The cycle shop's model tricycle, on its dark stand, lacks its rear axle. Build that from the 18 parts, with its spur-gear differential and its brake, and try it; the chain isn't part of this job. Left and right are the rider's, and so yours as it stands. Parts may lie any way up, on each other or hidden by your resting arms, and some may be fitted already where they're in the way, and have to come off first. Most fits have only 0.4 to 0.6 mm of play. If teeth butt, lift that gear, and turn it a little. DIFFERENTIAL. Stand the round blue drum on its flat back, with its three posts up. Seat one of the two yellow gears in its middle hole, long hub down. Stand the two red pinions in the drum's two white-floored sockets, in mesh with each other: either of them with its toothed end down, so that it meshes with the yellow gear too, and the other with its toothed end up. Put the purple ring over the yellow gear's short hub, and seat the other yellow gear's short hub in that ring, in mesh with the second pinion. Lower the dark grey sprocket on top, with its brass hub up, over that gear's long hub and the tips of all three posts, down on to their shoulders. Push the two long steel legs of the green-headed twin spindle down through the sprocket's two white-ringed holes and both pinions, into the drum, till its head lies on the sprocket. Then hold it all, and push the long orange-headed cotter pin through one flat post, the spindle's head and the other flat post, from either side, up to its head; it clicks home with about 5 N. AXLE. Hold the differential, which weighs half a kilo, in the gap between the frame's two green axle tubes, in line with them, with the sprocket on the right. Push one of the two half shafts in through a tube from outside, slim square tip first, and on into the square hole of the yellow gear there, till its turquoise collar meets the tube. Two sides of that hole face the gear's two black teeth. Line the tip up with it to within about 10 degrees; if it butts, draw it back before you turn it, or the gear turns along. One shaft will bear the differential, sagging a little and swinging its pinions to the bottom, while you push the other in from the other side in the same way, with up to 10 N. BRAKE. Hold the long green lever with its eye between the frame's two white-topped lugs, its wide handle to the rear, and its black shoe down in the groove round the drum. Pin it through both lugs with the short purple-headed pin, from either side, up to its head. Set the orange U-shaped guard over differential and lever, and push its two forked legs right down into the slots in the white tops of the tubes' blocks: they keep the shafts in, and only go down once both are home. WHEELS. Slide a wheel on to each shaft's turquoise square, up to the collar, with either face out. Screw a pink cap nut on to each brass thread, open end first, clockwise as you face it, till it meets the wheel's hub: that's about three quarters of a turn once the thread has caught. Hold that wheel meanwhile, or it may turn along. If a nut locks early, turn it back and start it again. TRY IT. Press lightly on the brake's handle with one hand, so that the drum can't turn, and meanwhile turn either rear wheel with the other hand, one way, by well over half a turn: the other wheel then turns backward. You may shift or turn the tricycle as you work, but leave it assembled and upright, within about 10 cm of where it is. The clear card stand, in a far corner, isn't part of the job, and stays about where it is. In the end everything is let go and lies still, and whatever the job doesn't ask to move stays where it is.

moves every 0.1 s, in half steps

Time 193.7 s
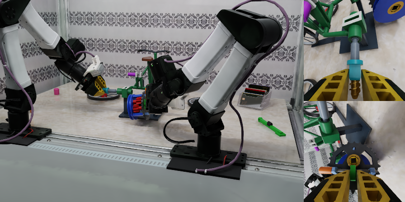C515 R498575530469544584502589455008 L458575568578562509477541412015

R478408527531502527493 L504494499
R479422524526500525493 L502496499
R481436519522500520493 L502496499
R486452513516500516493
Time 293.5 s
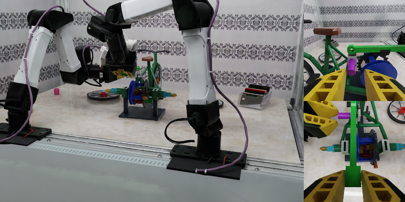C515 R480554543515577562596502473021 L480558576596500472472501404024

L527508503
L524506502498496501500
L519504506
L515504507
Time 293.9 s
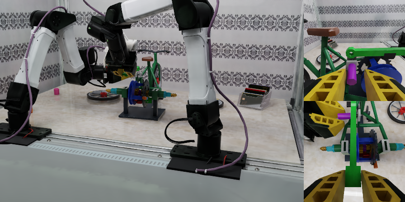C515 R480554543515577562596502473021 L483559575596500472472501404024

L511504507
L505504509
L501504510
L501504510
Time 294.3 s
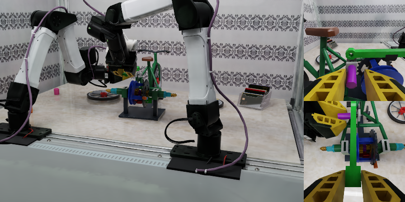C515 R480554543515577562596502473021 L484559575596500472472500404024

L501504510
L501504508
L500502506
hold
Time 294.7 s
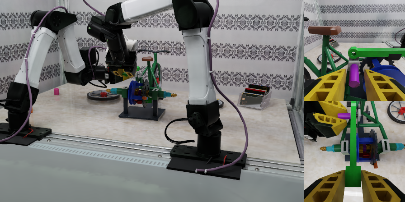C515 R480554543515577562596502473021 L485559576597500474474500403024

hold
hold
hold
L500498500500500500495
L500498500500500500495
